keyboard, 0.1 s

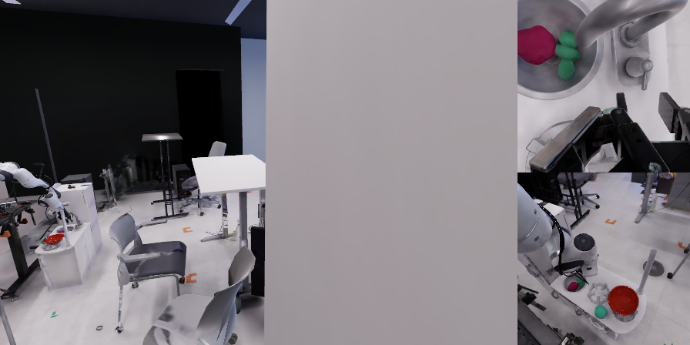R -1896 1160 2385, 15 93 34, 95 -23 21, 36. Camera 1281, 0 26 96, 100 0 0

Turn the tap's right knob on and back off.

> d3 w1 e1 x1
